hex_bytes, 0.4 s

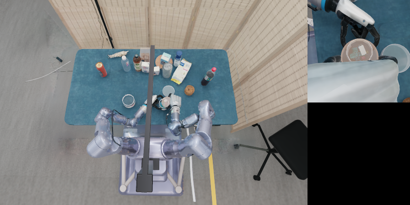R 112 1112 368, -56 82 13, 23 0 97, 82, tips -15 81 130, -23 150 139, -27 79 86, -39 82 70, -56 79 65. L 67 1180 380, 90 38 -21, 23 0 97, 77, tips 12 84 128, 27 149 139, 30 80 88, 41 82 68, 57 79 64. Camera 1213, 0 95 31, 100 0 0

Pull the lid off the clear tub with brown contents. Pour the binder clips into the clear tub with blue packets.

6B68186F283D81179D59680080080080080080080080080080080080080080080067283161B837A77A1E6A7800800800800800800800800800800800800800800800
